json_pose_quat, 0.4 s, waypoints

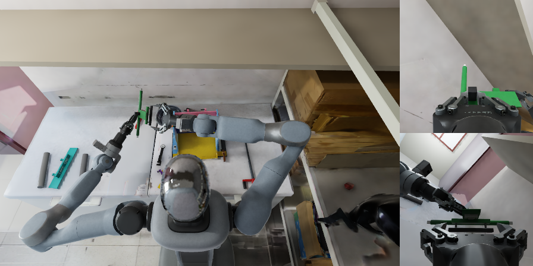R 463 204 383, 40 87 -28, 73 -12 67, 101. L 503 292 351, 78 -52 34, -61 -54 57, 18. Camera -174 -43 1177, 56 1 -83, 1 -100 -1
{"right": {"position": [0.463, 0.204, 0.383], "rotation": [0.112, -0.459, -0.655, -0.590], "gripper": 0.101}, "left": {"position": [0.503, 0.292, 0.351], "rotation": [0.478, 0.574, 0.020, 0.665], "gripper": 0.018}}

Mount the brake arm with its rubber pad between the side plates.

{"right": {"position": [0.458, 0.160, 0.384], "rotation": [0.114, -0.458, -0.656, -0.589]}, "left": {"rotation": [0.478, 0.572, 0.018, 0.666], "gripper": 0.000}}
